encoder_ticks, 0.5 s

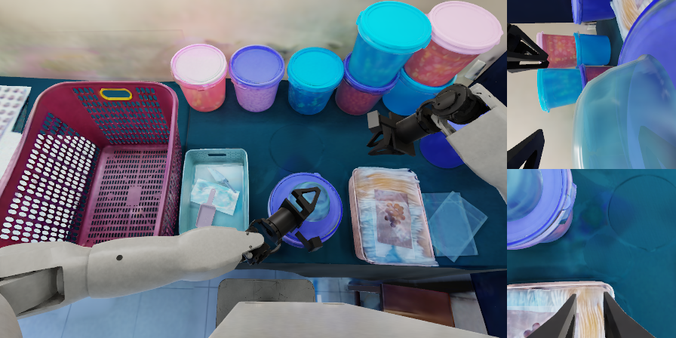R joints -15 -53 26 105 9 -31 78, 499 -254 304, 3 42 -91, 100 -9 -1, 22. L joints 29 43 -89 -112 -50 28 -8, 375 -89 250, 63 -75 -22, -14 17 -98, 77. Torso joints -87. Base. Head 0 66. Camera 166 61 896, 41 1 -91, 1 -100 0
1875,1446,2346,3244,2151,1692,2935,22,2376,2535,1036,774,1483,2364,1963,77,-87,0,0,2048,2048,2801

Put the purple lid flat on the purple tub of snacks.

1875,1446,2346,3244,2151,1692,2935,22,2409,2533,1028,741,1489,2392,2115,78,-87,0,0,2048,2048,2801
